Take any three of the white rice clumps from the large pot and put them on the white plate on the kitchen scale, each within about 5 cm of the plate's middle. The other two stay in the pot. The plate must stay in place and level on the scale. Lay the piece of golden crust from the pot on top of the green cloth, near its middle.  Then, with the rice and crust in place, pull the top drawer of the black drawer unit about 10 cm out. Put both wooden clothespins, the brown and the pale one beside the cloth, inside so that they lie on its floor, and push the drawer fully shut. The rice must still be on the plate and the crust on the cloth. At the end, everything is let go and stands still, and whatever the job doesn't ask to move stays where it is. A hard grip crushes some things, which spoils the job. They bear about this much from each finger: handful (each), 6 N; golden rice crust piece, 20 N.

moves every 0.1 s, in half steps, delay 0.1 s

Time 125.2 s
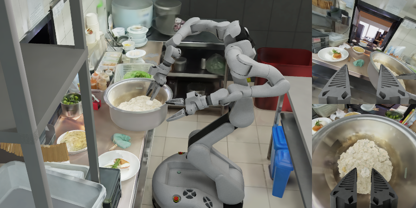C532 R487836807456588480457499590056e569754891 L513810723408537511497466594119e677768722 E500539

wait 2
R500504500
R498508500
R500510502
R500510502
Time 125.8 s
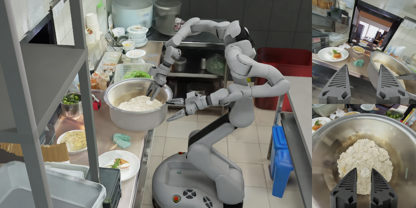C532 R487838807456588480457499590056e569754891 L513810723408537511497466594119e677768722 E500539

R498510502
R498510502
R498510502
R500510502e500492502
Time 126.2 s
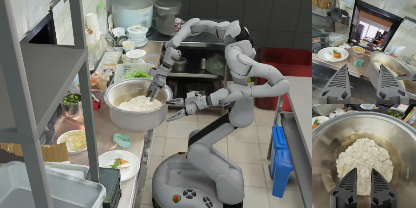C532 R487840807456588480457499590056e569755891 L513810723408537511497466594119e677768722 E500539

R500510500e498490502
R490500501
R490502501
R494506503
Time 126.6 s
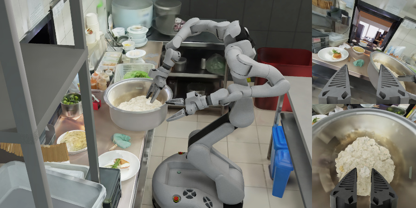C532 R487842807456588480457499590056e569755891 L513810723408537511497466594119e677768722 E500539

R498508500500498500482
R502510500500498500482
R502512502500500500494
R502508500500500500496
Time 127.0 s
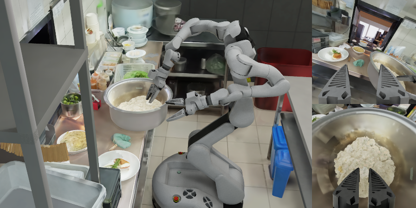C532 R486844807456588480457499590036e569755891 L513810723408537511497466594119e677768722 E500539

R500502500500500500495
hold
hold
hold
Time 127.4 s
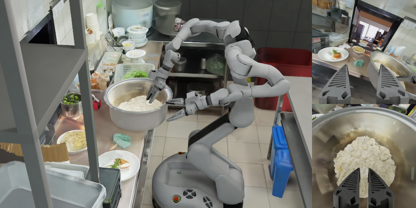C532 R486844807456588480457499590031e570755891 L513810723408537511497466594119e677768722 E500539

hold
R500502500
R500504500
R500504500
R502506500
R500506500
R500506500
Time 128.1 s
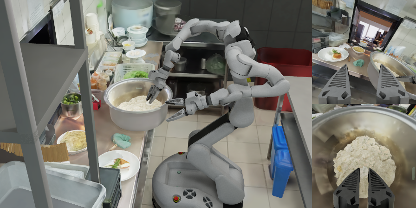C532 R486845807456587480457499590031e570756891 L513810723408537511497466594119e677768722 E500539

R500506500
R502506500
R502506500e496492500
R500506500e496490500
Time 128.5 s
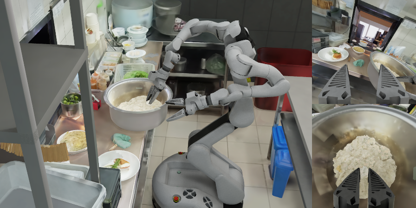C532 R487847807456588480457499590031e570756891 L513810723408537511497466594119e677768722 E500539

R500500500
hold
hold
hold
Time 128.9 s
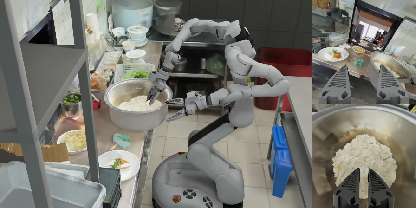C532 R487847808456588480457499590032e570755891 L513810723408537511497466594119e677768722 E500539

R500490500
R500478500
R500452500
R496432502
R490408503
